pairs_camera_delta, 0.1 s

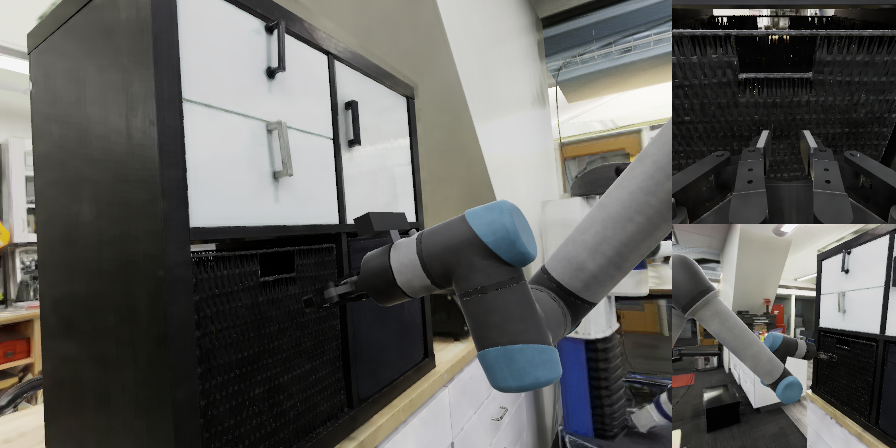R -22 113 604, -72 36 59, 62 -2 78, 27. Camera 370, -7 -100 4

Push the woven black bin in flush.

position x=+72 y=-51 z=-20 rotation rx=+4.3 ry=+8.6 rz=+3.5 grip=+41
